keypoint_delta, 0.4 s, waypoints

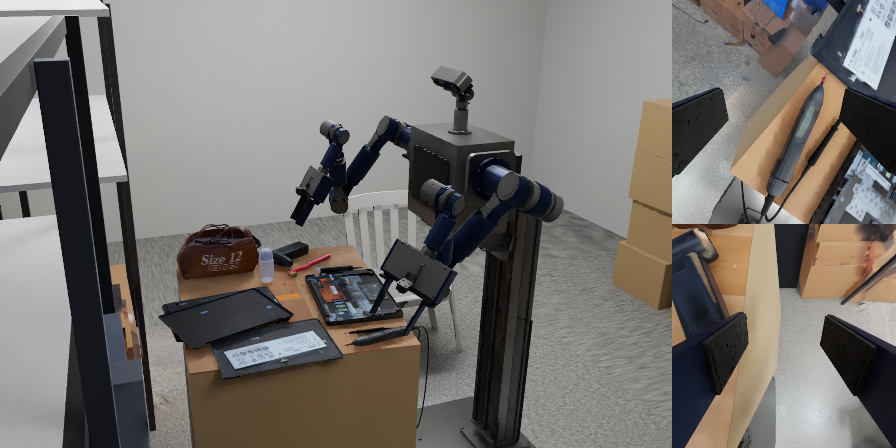R -125 745 2093, -48 86 -19, -31 4 95, 57. L 127 746 1401, -48 86 -20, -77 -29 57, 86. Camera 829, 0 34 94, 100 0 0

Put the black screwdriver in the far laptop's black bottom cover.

R566501347480496514492491508 L500500500500500500500500500
